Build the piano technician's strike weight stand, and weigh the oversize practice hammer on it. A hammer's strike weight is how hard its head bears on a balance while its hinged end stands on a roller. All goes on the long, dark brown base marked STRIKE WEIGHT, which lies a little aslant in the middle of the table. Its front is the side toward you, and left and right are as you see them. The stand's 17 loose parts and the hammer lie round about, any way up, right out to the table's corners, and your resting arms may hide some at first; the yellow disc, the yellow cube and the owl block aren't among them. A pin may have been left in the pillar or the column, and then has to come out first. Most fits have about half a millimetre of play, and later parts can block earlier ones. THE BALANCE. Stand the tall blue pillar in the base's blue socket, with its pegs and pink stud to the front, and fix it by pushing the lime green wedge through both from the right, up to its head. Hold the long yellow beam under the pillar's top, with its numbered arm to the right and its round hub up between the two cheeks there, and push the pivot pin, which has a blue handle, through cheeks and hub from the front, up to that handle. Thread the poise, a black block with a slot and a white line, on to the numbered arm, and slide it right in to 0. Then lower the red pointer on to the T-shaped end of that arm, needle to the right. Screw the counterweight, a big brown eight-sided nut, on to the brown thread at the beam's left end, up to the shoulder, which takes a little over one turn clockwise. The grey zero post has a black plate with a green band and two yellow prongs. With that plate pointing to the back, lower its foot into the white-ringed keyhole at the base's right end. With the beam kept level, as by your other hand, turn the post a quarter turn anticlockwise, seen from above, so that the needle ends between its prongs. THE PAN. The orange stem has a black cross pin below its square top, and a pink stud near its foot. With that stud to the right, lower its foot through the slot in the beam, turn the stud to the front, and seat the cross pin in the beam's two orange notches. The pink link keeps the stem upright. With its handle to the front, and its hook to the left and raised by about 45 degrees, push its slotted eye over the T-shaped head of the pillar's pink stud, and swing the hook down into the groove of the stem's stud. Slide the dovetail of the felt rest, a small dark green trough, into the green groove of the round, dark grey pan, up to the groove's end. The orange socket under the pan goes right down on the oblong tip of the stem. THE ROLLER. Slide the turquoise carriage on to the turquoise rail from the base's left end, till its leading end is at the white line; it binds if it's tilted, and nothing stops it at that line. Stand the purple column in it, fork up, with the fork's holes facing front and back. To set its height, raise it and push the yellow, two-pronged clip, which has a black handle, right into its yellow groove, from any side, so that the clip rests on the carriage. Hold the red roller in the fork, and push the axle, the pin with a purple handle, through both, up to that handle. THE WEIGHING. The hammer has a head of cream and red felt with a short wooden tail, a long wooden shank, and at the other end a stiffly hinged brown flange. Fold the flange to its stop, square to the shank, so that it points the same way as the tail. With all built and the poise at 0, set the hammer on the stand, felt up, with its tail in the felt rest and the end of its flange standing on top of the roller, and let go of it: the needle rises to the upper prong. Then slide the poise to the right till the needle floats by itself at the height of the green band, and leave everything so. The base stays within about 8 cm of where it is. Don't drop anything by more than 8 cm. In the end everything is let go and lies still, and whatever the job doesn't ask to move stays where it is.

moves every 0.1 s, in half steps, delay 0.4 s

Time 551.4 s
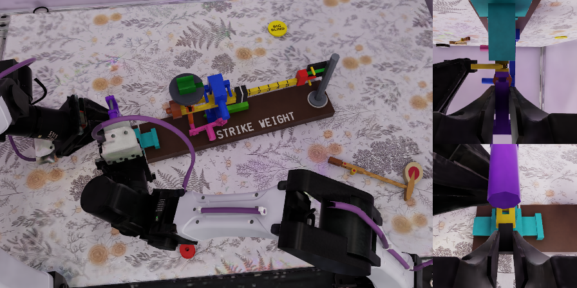C565 R456678333471521593596502529016 L454674341568571517474502596014

R495500512
R495500508
R498500504
hold
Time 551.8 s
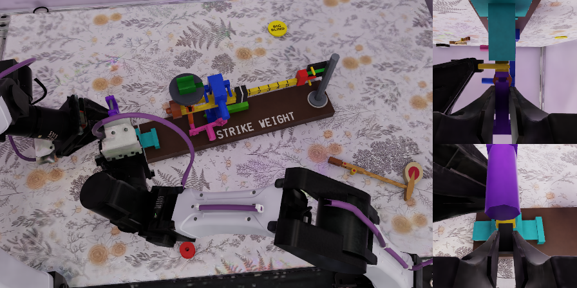C565 R456678335472520594596503528016 L454674341568571517474502596014

hold
hold
hold
hold
